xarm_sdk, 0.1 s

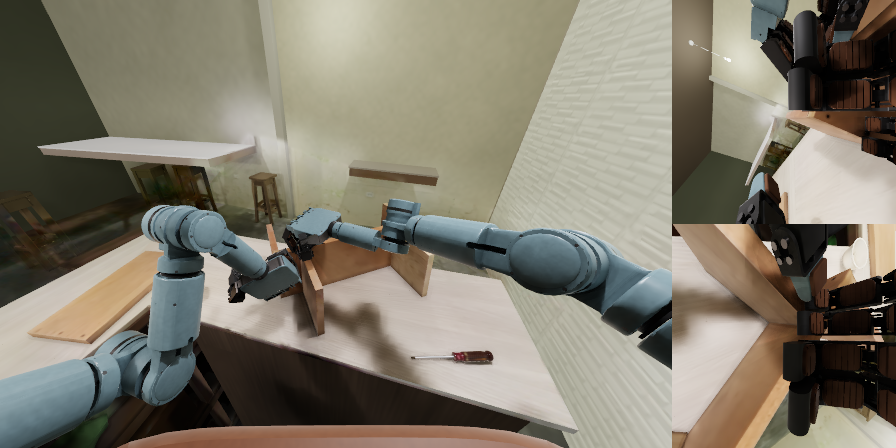R 539 101 175, 0 2 -100, -85 -53 -1, 0, tips -73 -89 89, -67 -95 101, -41 -92 86, -14 -82 62, 5 -92 53. L 500 209 178, 85 48 20, 47 -55 -69, 122, tips -79 55 119, -107 190 104, -83 204 98, -12 82 60, 8 92 54. Base. Camera 50 1 561, 86 0 -50, 0 -100 0
right.set_servo_cartesian([538.9, 101.4, 175.1, -179.3, 0.7, -58.0])
right.set_gripper_position(0)
right.move_thumb(-72.7, -89.3, 88.9)
right.move_index(-67.5, -95.4, 100.7)
right.move_middle(-40.8, -91.9, 86.5)
right.move_ring(-14.1, -81.7, 62.2)
right.move_little(5.5, -92.1, 53.5)
left.set_servo_cartesian([499.7, 208.5, 178.5, -74.0, -43.8, -71.7])
left.set_gripper_position(707)
left.move_thumb(-79.5, 54.6, 118.6)
left.move_index(-106.5, 189.8, 103.7)
left.move_middle(-82.9, 204.4, 98.3)
left.move_ring(-12.1, 82.2, 60.2)
left.move_little(8.3, 91.9, 53.8)
base.move(0.0, 0.0, 0.0)

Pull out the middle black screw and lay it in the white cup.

right.set_servo_cartesian([538.8, 101.6, 175.2, -179.3, 0.7, -58.0])
right.move_thumb(-72.2, -88.8, 89.5)
right.move_index(-67.8, -96.2, 101.3)
right.move_middle(-40.8, -91.6, 86.2)
right.move_ring(-14.1, -81.4, 61.6)
right.move_little(5.5, -91.8, 52.7)
left.set_servo_cartesian([500.1, 209.2, 178.6, -73.5, -43.8, -72.4])
left.set_gripper_position(719)
left.move_thumb(-79.5, 54.7, 118.6)
left.move_index(-106.3, 189.4, 104.0)
left.move_middle(-82.6, 203.7, 98.8)
left.move_ring(-12.1, 82.1, 60.0)
left.move_little(8.3, 91.9, 53.7)
